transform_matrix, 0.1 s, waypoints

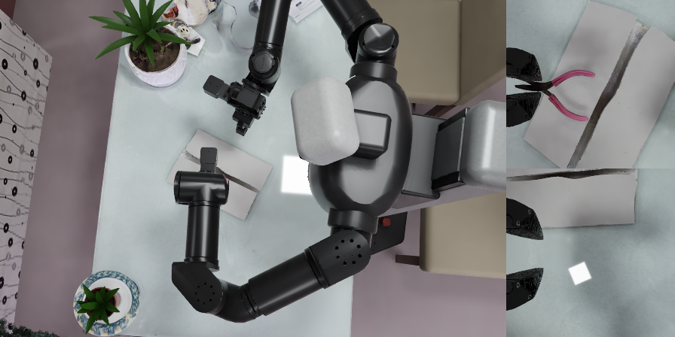R 281 -113 129, 1 1 -100, -32 -95 -2, 38. L 349 137 78, 0 -1 -100, -99 -11 1, 13. Camera 201 245 1535, 3 -16 -99, -98 -17 0
right matrix: 0.948 -0.317 0.009 0.281 -0.317 -0.948 0.015 -0.113 0.004 -0.017 -1.000 0.129; gripper: 0.038
left matrix: 0.113 -0.994 -0.005 0.349 -0.994 -0.113 -0.006 0.137 0.006 0.006 -1.000 0.078; gripper: 0.013

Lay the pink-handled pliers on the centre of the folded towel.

right matrix: 0.952 -0.307 0.009 0.258 -0.308 -0.951 0.016 -0.168 0.004 -0.018 -1.000 0.137; gripper: 0.040
left matrix: -0.116 -0.993 0.001 0.350 -0.993 0.116 -0.011 0.065 0.010 -0.003 -1.000 0.068; gripper: 0.000
